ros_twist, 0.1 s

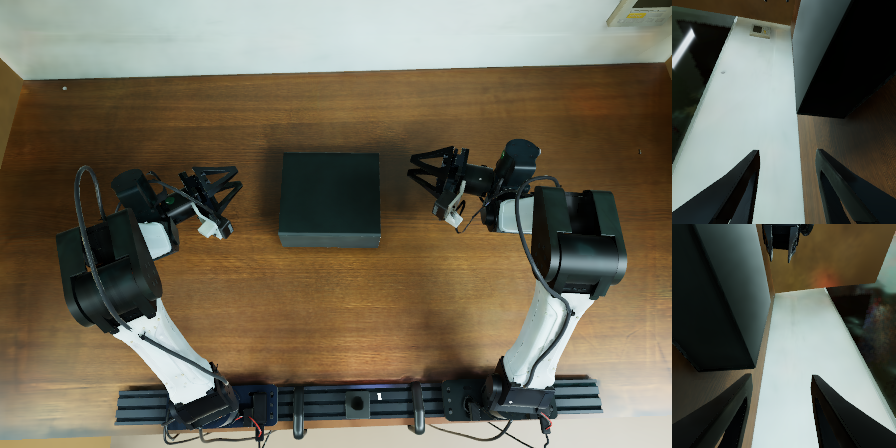R 429 -124 128, 30 95 -5, 14 1 99, 44. L 421 237 114, 51 -85 -9, -18 0 -98, 44. Camera 23 35 914, 35 0 -94, -3 -100 -1

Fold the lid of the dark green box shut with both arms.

right_twist: {linear: {x: 0.005, y: -0.005, z: 0.002}, angular: {x: 0.00, y: 0.00, z: 0.00}}
right_gripper: {position: 0.045}
left_twist: {linear: {x: 0.003, y: 0.007, z: 0.006}, angular: {x: 0.01, y: -0.03, z: 0.03}}
left_gripper: {position: 0.045}
